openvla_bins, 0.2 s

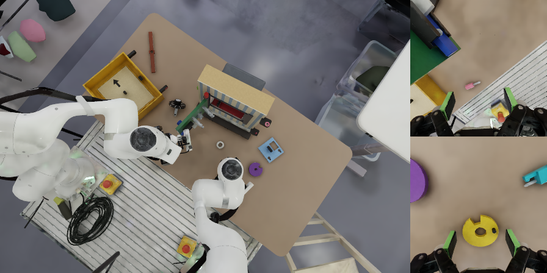R 92 160 1243, 1 14 99, -71 70 -9, 81. L -159 41 1087, 3 9 99, 26 96 -10, 81. Camera 1267, 0 -14 -99

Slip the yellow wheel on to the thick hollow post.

128 128 131 128 128 128 129 128 128 128 128 128 128 255
